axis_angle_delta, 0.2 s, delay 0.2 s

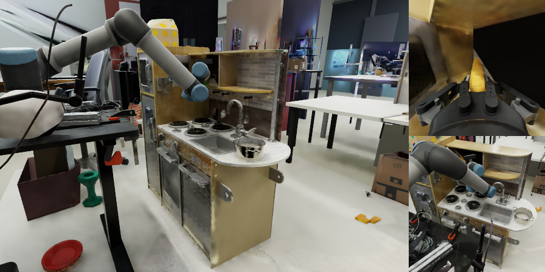R 867 153 348, 57 80 -19, 81 -58 0, 33. Camera 150 -1117 437, 46 84 -30, 87 -48 0

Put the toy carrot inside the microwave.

position: 0.3 0.4 -0.3; rotation: 0.48 0.82 -0.31 0.2; gripper: 0.0
